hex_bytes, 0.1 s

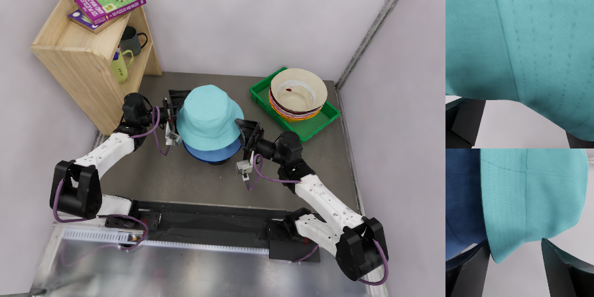R 54 676 435, -89 7 45, -8 -100 -2, 61. L -116 669 539, 96 7 27, -10 99 10, 86. Camera 958, 0 88 47, 100 0 0

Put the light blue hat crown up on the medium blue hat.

8008008008008008004C37FF7F8803800800800000
